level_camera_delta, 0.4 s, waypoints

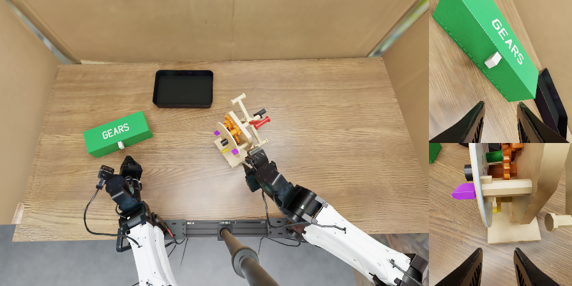R 108 733 178, -38 66 65, 87 1 50, 29. L -327 781 198, -36 42 83, 42 -73 55, 32. Camera 893, -1 94 33, 100 1 0

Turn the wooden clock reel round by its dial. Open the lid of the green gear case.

R483497507501494500499 L484495510511483464501
